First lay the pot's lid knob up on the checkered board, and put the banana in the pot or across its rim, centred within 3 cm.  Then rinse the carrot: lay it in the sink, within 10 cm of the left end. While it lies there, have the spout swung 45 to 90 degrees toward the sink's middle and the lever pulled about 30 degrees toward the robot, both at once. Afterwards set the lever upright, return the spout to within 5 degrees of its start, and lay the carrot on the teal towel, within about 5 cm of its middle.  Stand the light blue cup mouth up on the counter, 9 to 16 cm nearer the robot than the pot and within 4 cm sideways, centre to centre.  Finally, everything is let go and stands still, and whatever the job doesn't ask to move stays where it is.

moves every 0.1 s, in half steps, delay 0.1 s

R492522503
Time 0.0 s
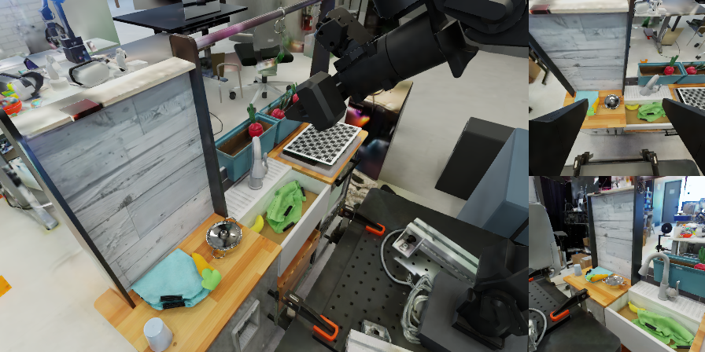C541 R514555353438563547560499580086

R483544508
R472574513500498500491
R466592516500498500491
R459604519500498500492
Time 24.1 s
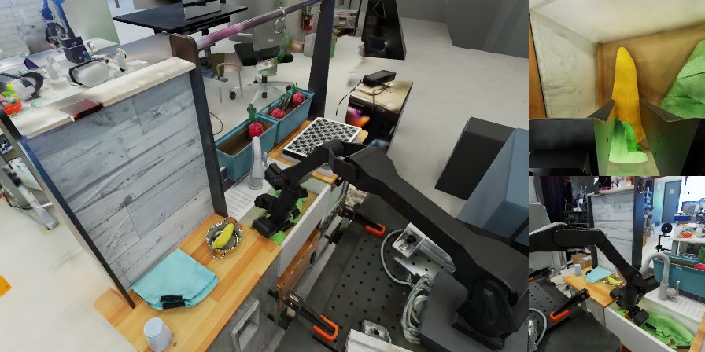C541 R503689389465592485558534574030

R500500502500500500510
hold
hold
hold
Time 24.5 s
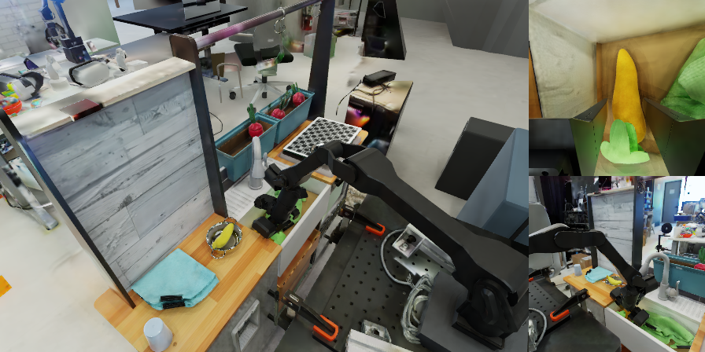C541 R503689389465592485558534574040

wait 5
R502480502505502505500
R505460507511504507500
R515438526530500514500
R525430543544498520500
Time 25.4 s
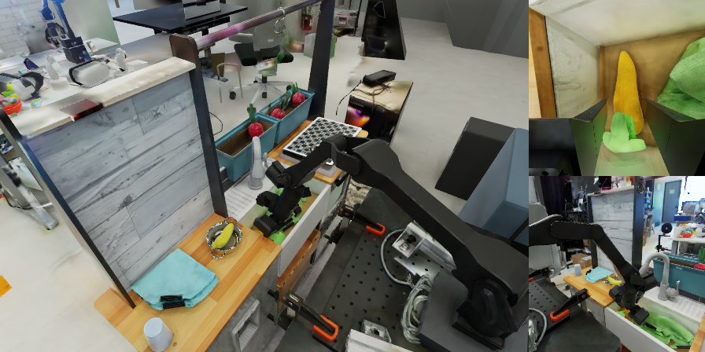C541 R504682391460592493557531576040

R527434554556498523500
R521440559557502525500
R511438570559502528496
R506434577559504526500
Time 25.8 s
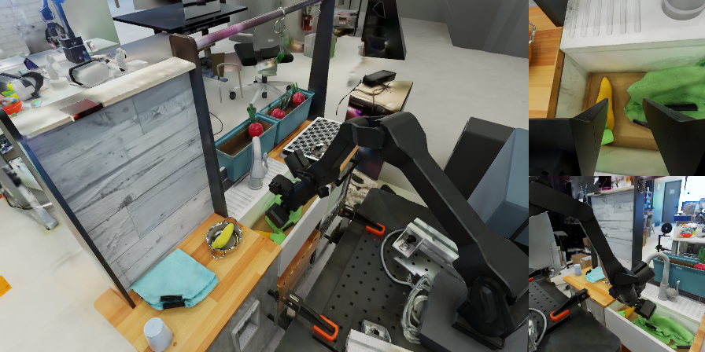C541 R508671403445579527554509584039

R499430585561504524493
R497430584560506522500
R495432586560506520500
R495434590562506520500
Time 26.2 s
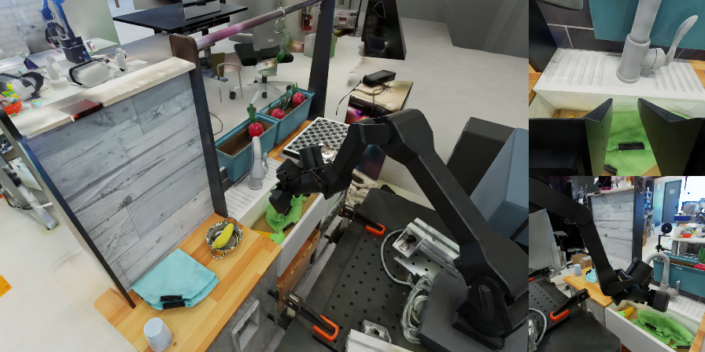C541 R508657421436552557557483580031

R489438589556504517500
R485442587551506514500
R470466575531504508500
R460490561514502504500
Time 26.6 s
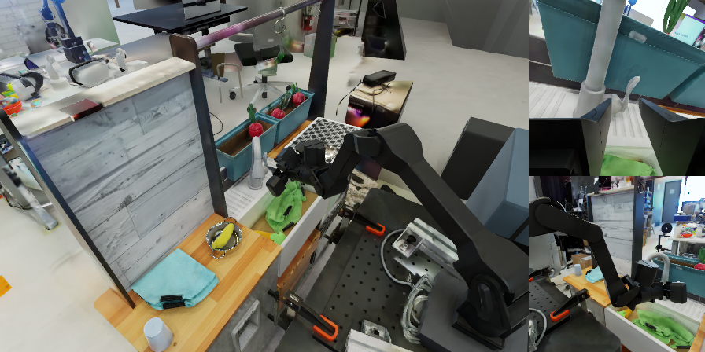C541 R504647439435523572563463569031

R462504544502502502495
R470504530502500502495
R486502516502500500492
R495500505500500500492
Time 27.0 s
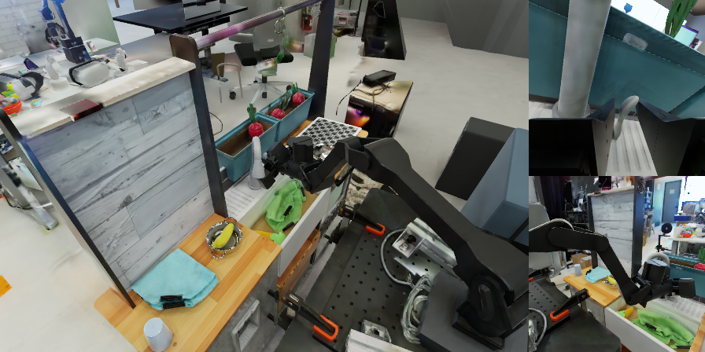C541 R498649445434522572563463569024

R498498500500500500495
R500500500500500500493
R498500498500500500495
R498500498500500500493
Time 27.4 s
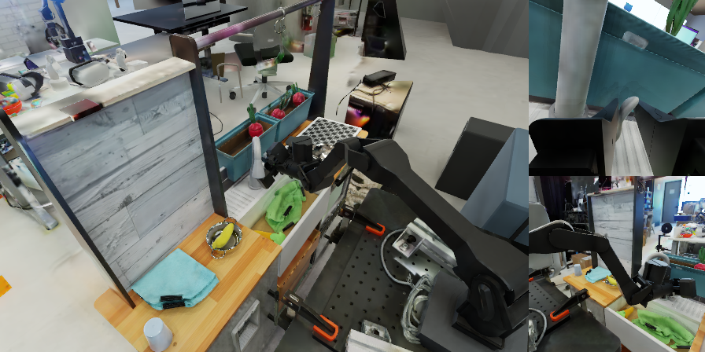C541 R498649445435522572563463568015

R500498500500500500494
R500500500500500500495
R500500500500500500506
hold
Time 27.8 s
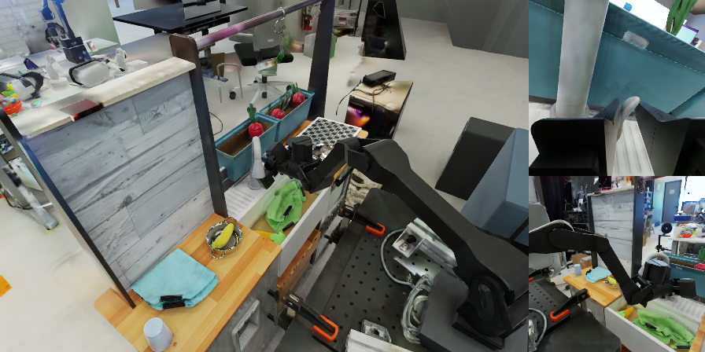C541 R498649445435522572563463568014

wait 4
R509502493
R518502486
R524508483
R524510485
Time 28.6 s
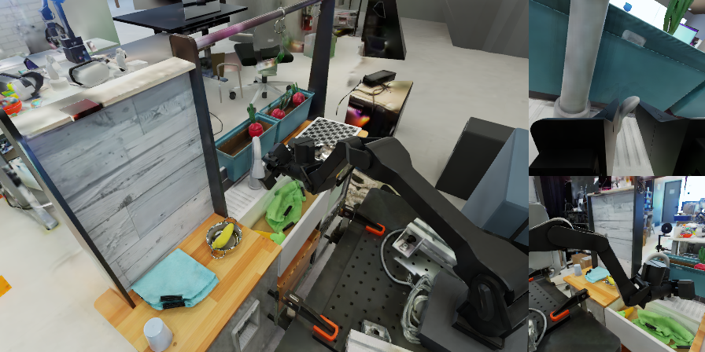C541 R501649443435522572563464568015

R524512487
R522512489
R500500500
R500500500
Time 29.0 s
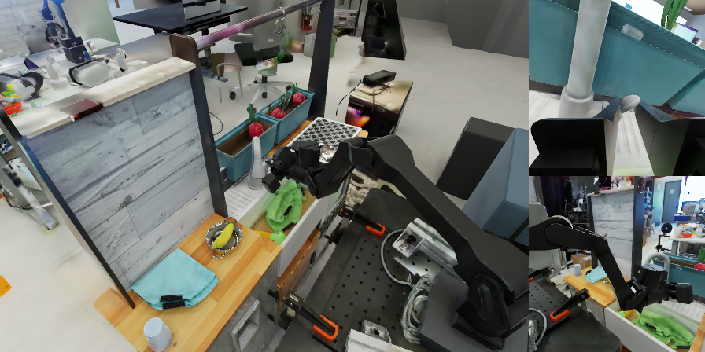C541 R504651441434522572563464569015

R493494509
R495494505
R498492502
hold
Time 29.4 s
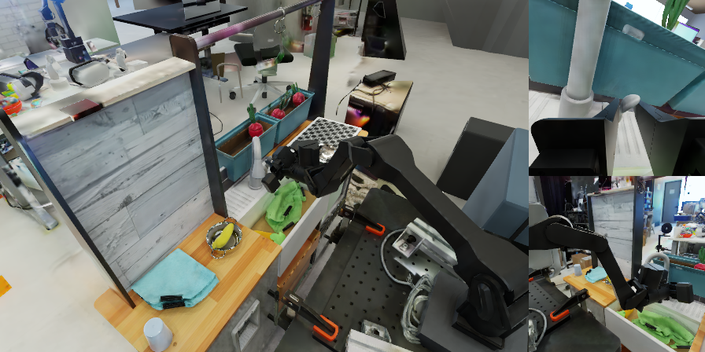C541 R503650441434523572563464569014

hold
hold
hold
R504500501502500500508
R508504499
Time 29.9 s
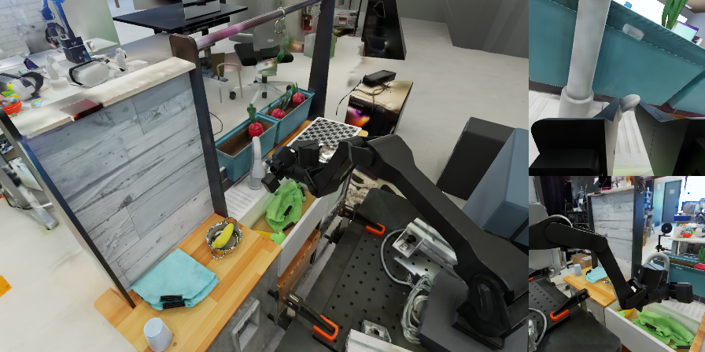C541 R503650441435523572563464569014

R508504497
R507504495
R509506495
R508506497
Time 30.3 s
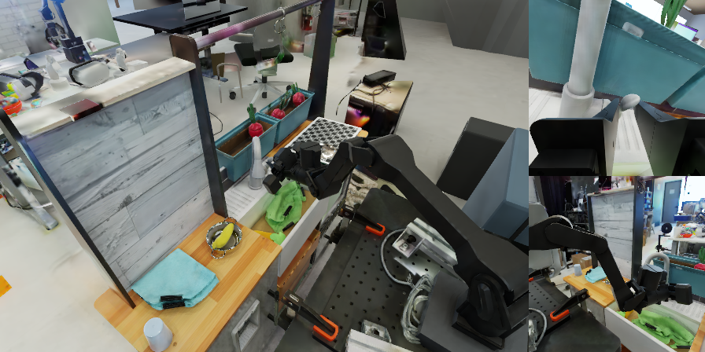C541 R504651440434522572563464568015

R506504499500500500514
R502500498500500500514
R500500500500500500508
hold
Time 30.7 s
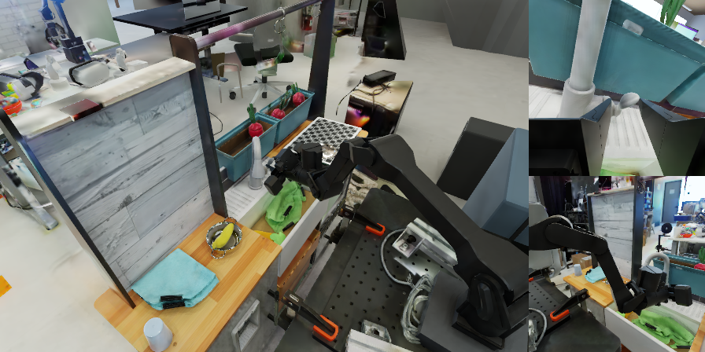C541 R505651440434522572563463569027

hold
hold
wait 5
R516496484
R530490468498502500500
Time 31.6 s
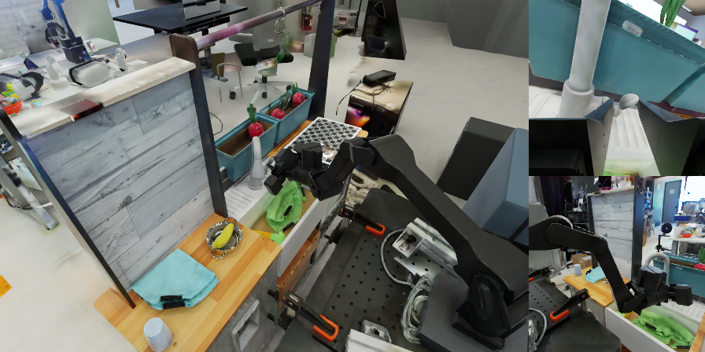C541 R505651439434522572563463569027

R531466445484504500500
R519442432471506502500
R506426420469512508500
R499428413470518510500
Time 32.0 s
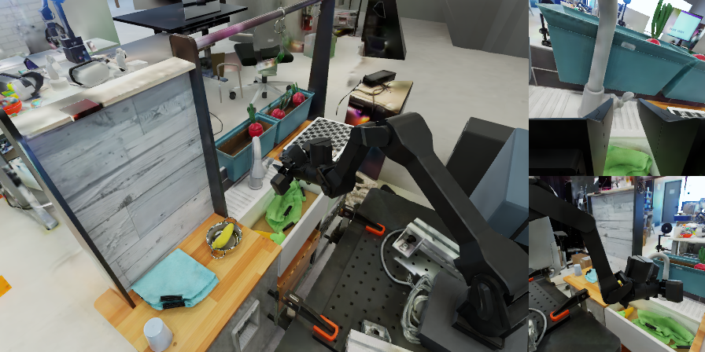C541 R510641427437532571566475570027

R483432409474524515507
R475438410476530517507
R453452424479532520508
R436468435481532520500
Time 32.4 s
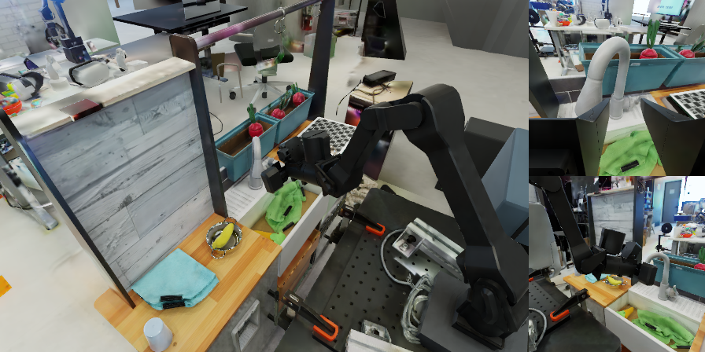C541 R505628410448537577581493558036

R441494487490520513500
R456518529498508504500
R474520543
R480514530
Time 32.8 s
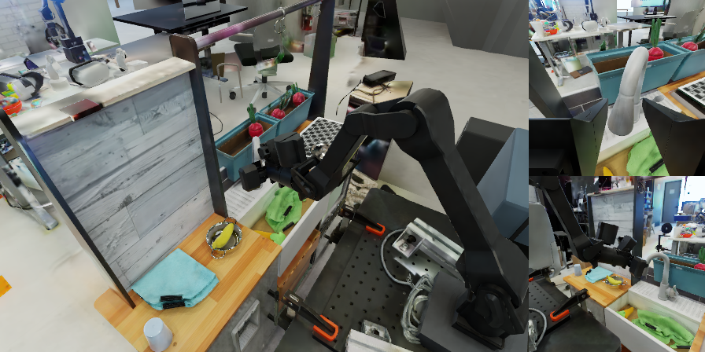C541 R495629411453538580586499551040

R490506515
R499504506
hold
hold
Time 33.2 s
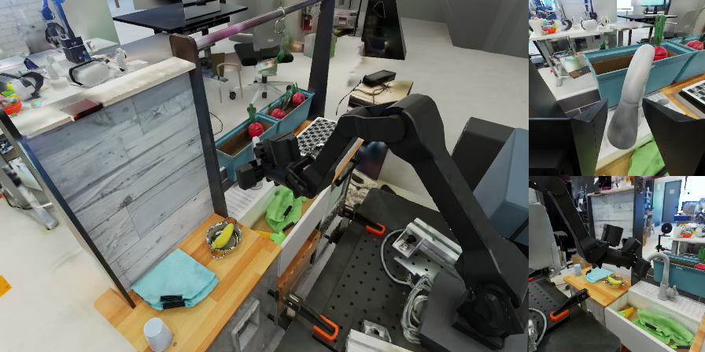C541 R494630413453538580586499551040

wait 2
R517498506502498500495
R539500511502496500495
R550502518500496500495
R550500522500496500495
R547498528500494500495
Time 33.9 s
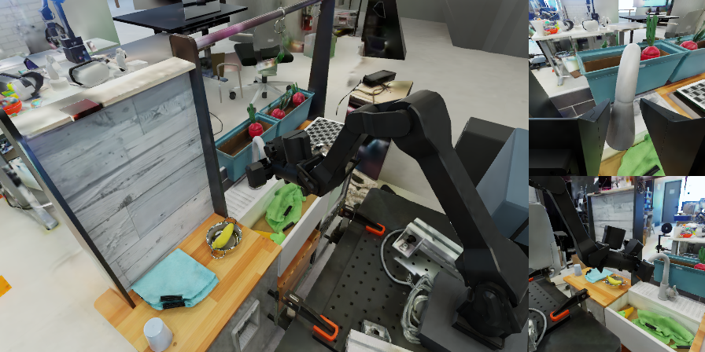C541 R502630416450537578584500554026

R542500534500494500496
R536500535500494498500
R528498536
R520498531502496500500
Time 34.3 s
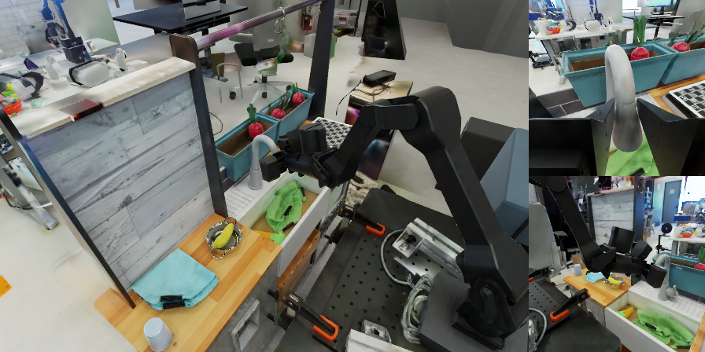C541 R508630422447538576582500558024

R517500526
R510502513
R505502507
R504500502
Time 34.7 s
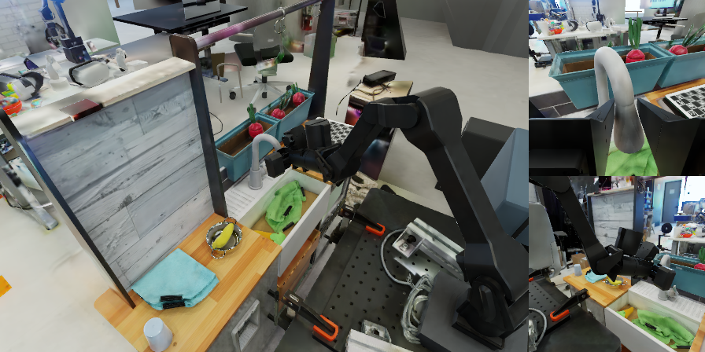C541 R510630425445537575581499559025

R505500505
R504500502
R504500502
R504502502
R504502502
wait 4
R490500483500502500500
R480502465498504500500
R471504456498506500500
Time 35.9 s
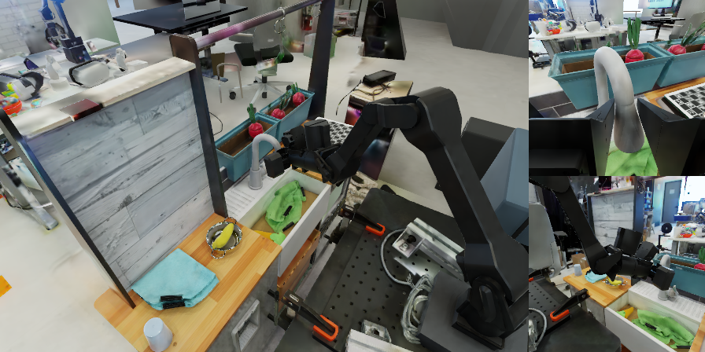C541 R509630423448537577582499557024

R463502457500504500500
R454500462500504500500
R448502463498502500500
R447498471500502502500
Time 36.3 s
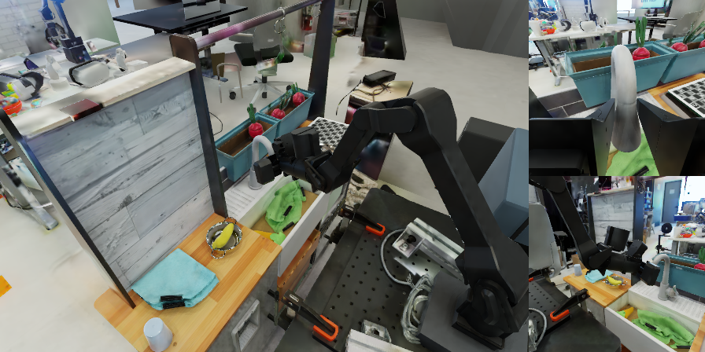C541 R502630416452537580586499552024

R452500478
R462500485500502500500
R465500488
R477500491498500500514
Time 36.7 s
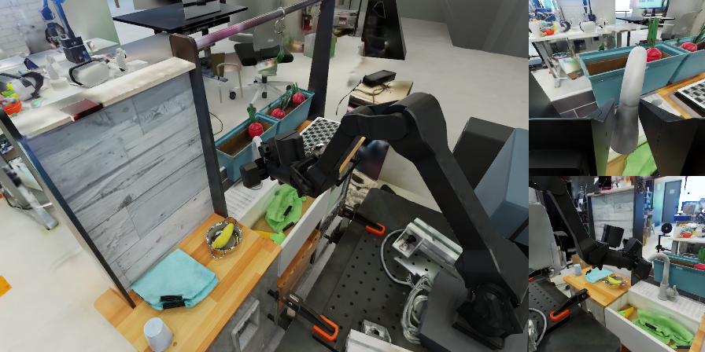C541 R496630414455537581587499549024

R487500492500496500514
R495502495500496500508
R496500498
R495500495
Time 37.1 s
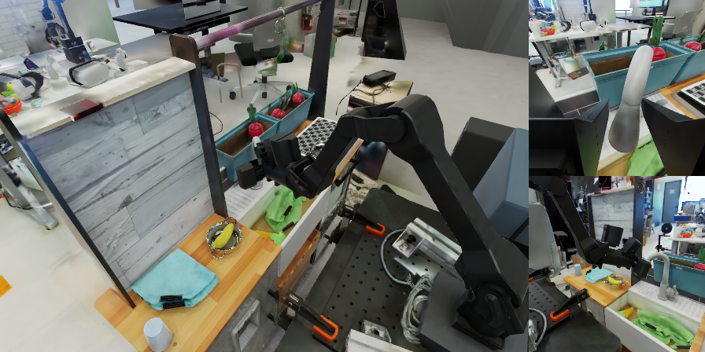C541 R494630413454537581587499550037

R497500496
R496500498
hold
hold
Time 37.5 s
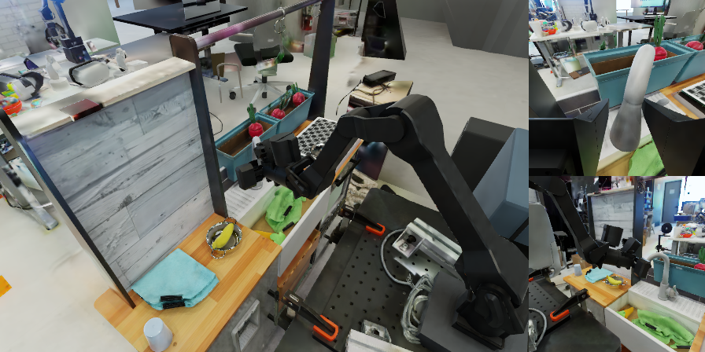C541 R494630413453537580586500551037

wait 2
R510492481
R523486465
R548490474505490493495
R568494490510478485495
R568520533517470480495
